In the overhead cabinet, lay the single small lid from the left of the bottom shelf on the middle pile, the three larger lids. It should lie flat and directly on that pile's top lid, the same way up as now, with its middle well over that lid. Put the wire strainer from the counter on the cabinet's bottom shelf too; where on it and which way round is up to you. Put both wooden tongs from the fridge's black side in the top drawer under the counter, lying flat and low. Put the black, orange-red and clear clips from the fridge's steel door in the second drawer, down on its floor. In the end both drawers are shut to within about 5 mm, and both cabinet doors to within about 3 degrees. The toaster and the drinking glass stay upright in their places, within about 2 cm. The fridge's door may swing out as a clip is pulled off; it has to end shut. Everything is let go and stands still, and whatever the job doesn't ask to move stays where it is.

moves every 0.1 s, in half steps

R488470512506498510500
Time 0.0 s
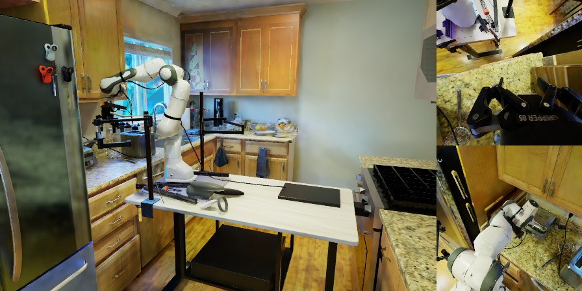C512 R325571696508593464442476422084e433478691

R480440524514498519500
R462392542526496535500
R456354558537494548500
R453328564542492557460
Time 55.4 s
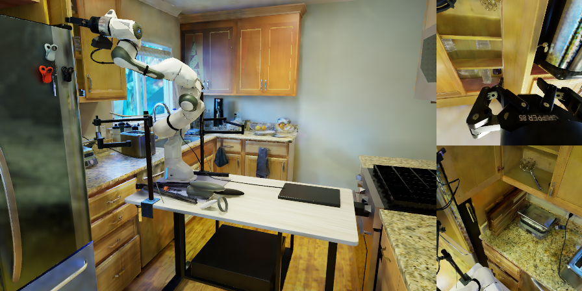C512 R324420608404483522478502403084e463506644

R441462518494494501500
R469464507496492500500
R491466496497494502500
R506466491497494502500
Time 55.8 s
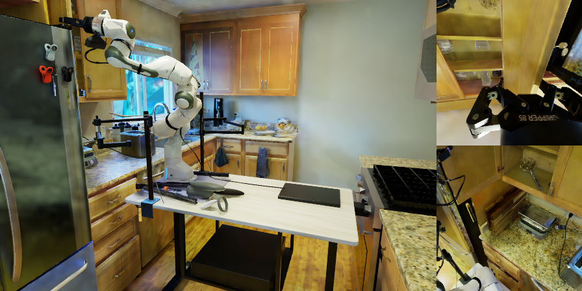C512 R317420611404483521478502402084e458503644

R513466490497494502500
R514468492497496502500
R511468495497496502500
R508474498
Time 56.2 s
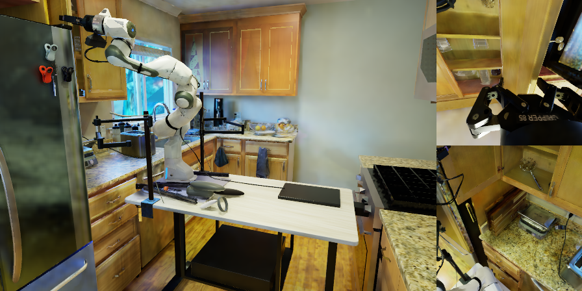C512 R318418609404482520480502402084e458503645

R504482502
R503490505
R503496505
R503502505
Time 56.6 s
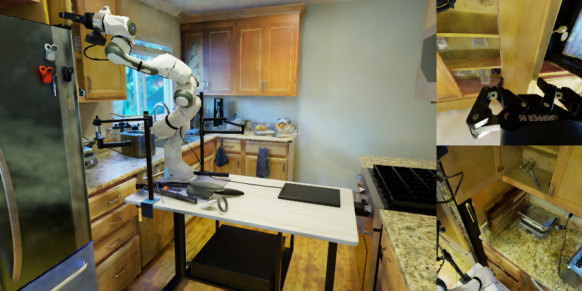C512 R318415609403482519481500402084e457501646

R504504502
R504506502
R504506500
R503504501
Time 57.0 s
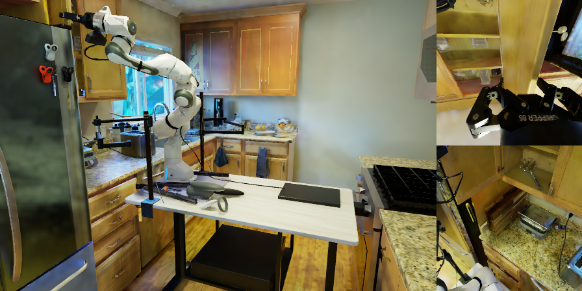C512 R318415610403483519481500402084e457501646

R503504501
R514504522
R523504542
R535506565
R544508579
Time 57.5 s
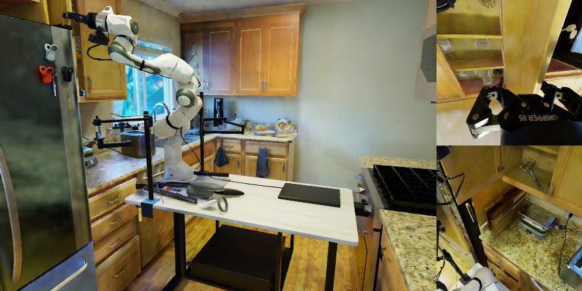C512 R321415615403484520480499402084e460501648

R551510602503502501500
R557510627504504502500
R555510654503506505500
R551512675503506505500
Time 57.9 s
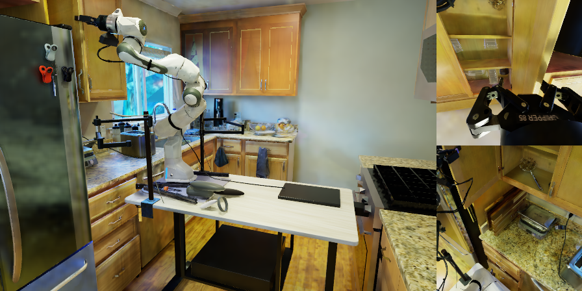C512 R327414632403485521479499402084e469502655

R541512689503506505500
R532514694502506503500
R516516694504506502500
R505516692504506502500
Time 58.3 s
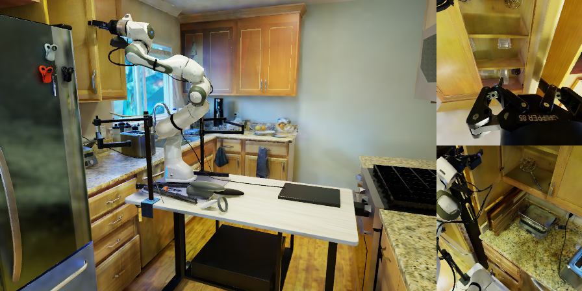C512 R330414657404484524476499403084e475502662

R488514686504506502500
R475514682504504502500
R457510674504504502500
R443506671
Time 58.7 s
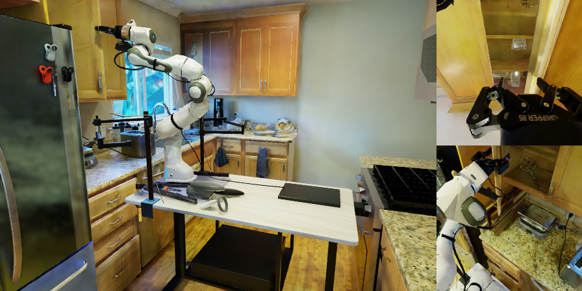C512 R328415686406484529471499404084e476499668

R426504665504502502500
R414502661
R399498653504502502500
R389492648504502502500
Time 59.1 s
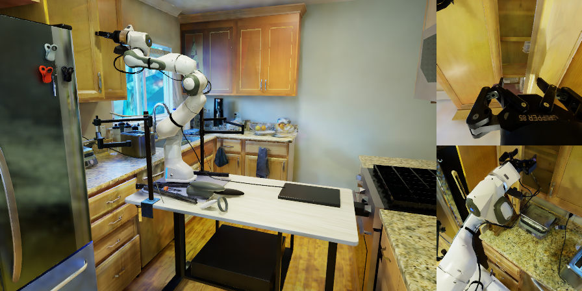C512 R316418714406485531469499405084e466490677

R380484637505504504500
R373478630505504504500
R380476607505502504500
R391472590506502506500
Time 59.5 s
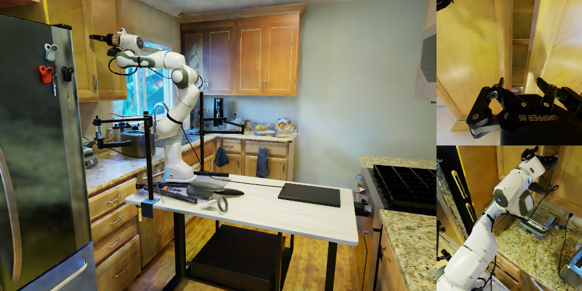C512 R301420731407486533466499406084e452483684

R413470568504502507500
R431468552504502507500
R449468539504500507500
R463468535504502507500
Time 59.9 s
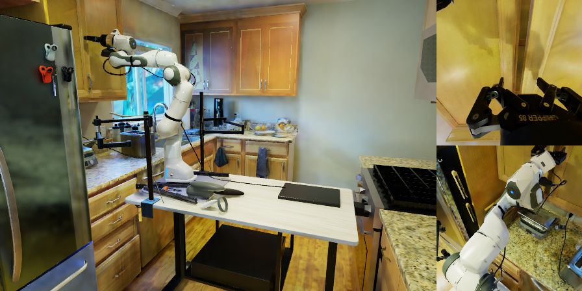C512 R287419741407486534465500406084e439479690

R480470524504500507500
R491474515502500508500
R501476509502500508500
R506478506502500508500
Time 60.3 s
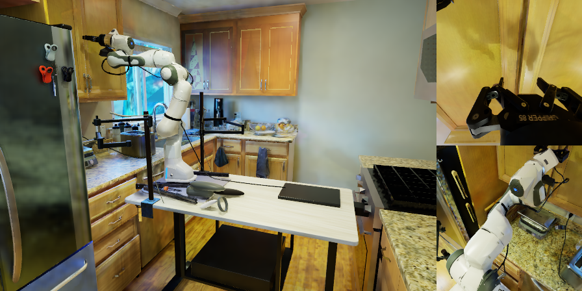C512 R284418742407486534465500406084e436478691

R508480505502500508500
R506480506501500506500
R504484507
R503490505
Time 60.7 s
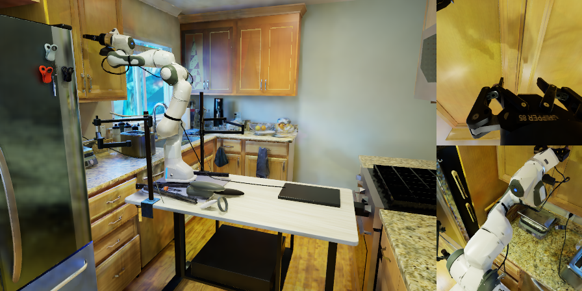C512 R285416743408483534465500406084e436478691

R500494504
hold
hold
hold
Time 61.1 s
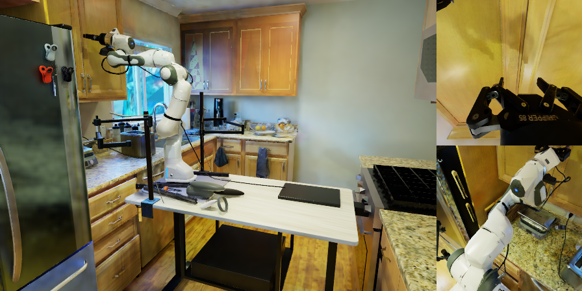C512 R285416743408483534465500406084e435478691

hold
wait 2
R505530481505498490500
R508558467509496480500
R516606441513494464500
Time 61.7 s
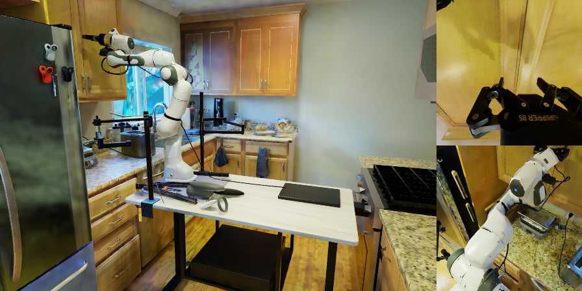C512 R284418741407485533466504406084e436479691

R527646422515494451500
R543672413519494444466
R555684410522494440466
R560692411523496439469
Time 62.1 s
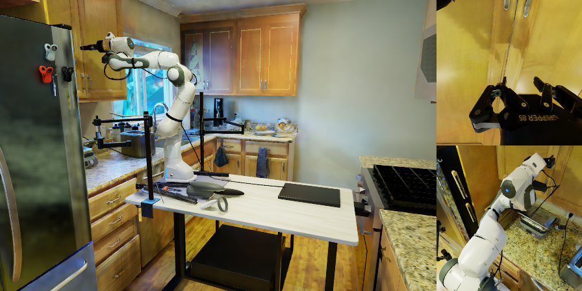C512 R284438729405506529473521406066e445480690

R562696413523496439479
R559698417524496440488
R558696422525496442500
R559694428527498444500
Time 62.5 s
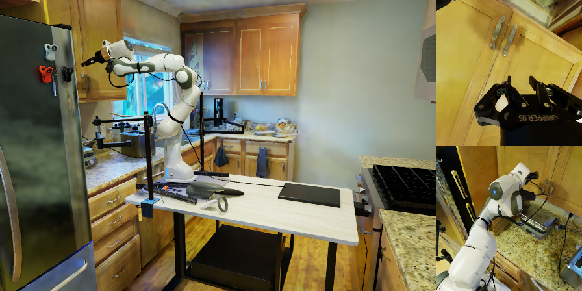C512 R288465715409531528485538409050e455483688

R560692433528498446500
R559688436530500446500
R559686440530500446500
R559684443531502448500
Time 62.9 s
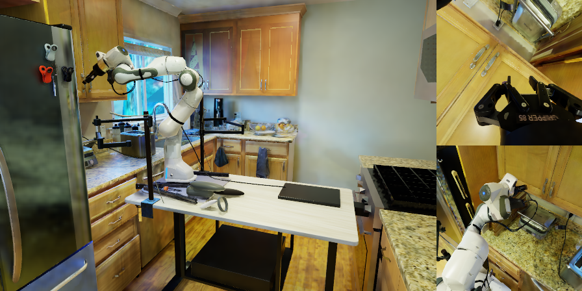C512 R292488705418548531497551414050e459485685

R557682448531502448500
R557678451532502450500
R554676455535502450500
R549674458535500450500
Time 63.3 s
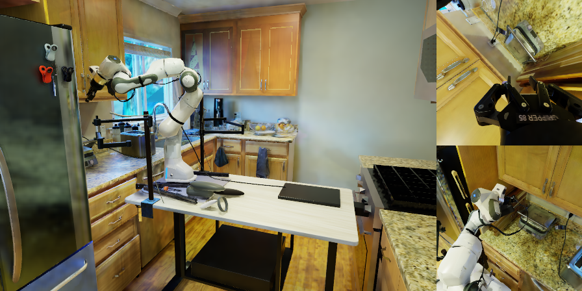C512 R298518693435565540515562423050e458485682

R546674460535502450500
R542672462534502453500
R541670463535500457500
R540668466534500463500
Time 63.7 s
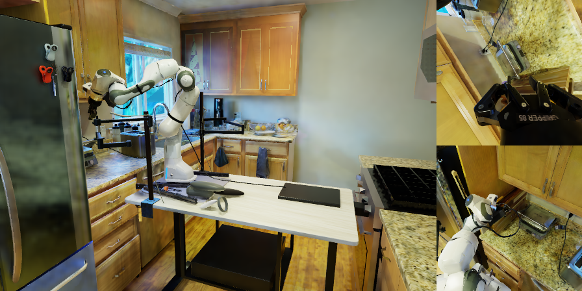C512 R304545684451573549534567434050e451483680

R541666468532500468500
R542664469530498472500
R544662468529496478500
R546662467527494483500
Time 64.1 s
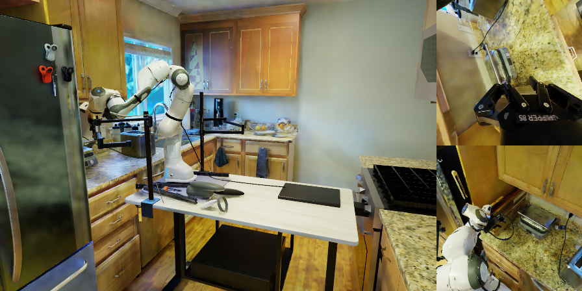C512 R310571675461573556548568445050e440481679

R546660467527494486500
R547660466524490490500
R546660465522488494500
R548662463518486498500
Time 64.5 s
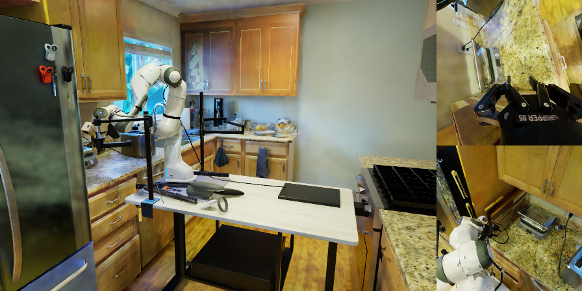C512 R318595667463570561557569456050e424480679

R549664461515484502500
R552666459513482506500
R553670456510480508500
R555668452505478511500
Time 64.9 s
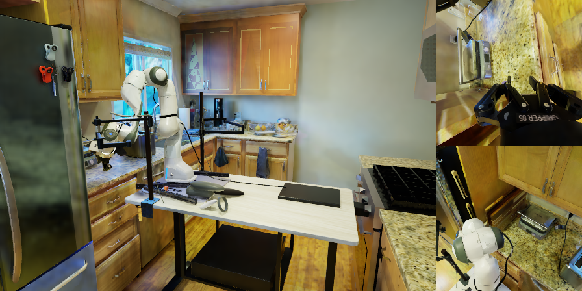C512 R326618660456566561561572466050e400484683

R557666451504476514500
R550644460503478517500
R541624468502480518500
R526596474502482518500
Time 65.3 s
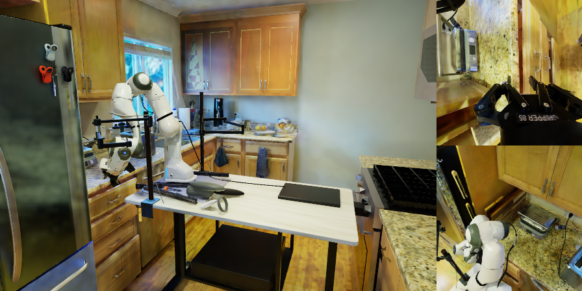C512 R335640654447564556562574473050e378496681

R515574479501484516500
R505552485501488516500
R500538488501488516500
R494520494502492515500
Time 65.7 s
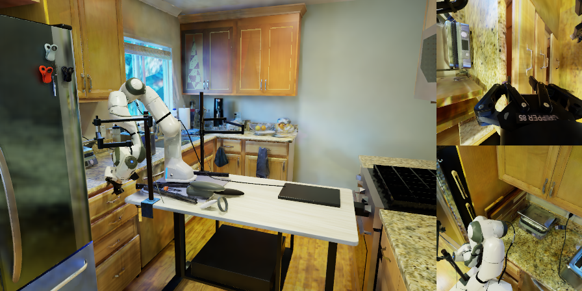C512 R339649651443563553561575476050e370504677

R490508499501494513500
R485498502501494513500
R483494503501494513500
R483492506501494513500
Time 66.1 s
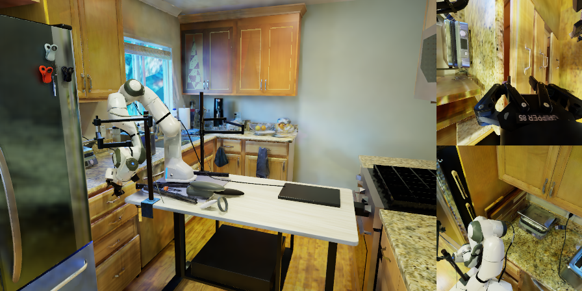C512 R339650650442563553561576476050e369506676

R485492507502494511500
R490494506501496509500
R496494505501498506500
R499496506
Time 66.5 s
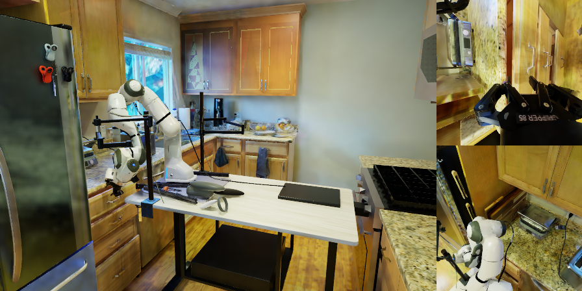C512 R337650650439560552558578477050e369506675

R502496503
R502498503
R502498503
R499498503
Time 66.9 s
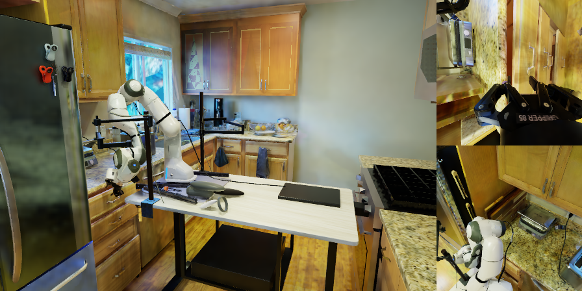C512 R337650650439559552557579478050e369506674

R499496503
hold
hold
hold
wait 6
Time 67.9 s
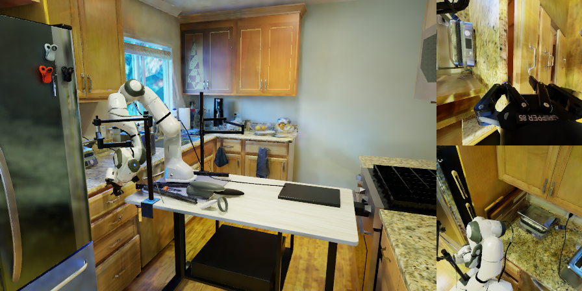C512 R337649651438559552557579478050e369505674

hold
R503502498
R502502496
R491514505
R482526513
R470542523
R463556532
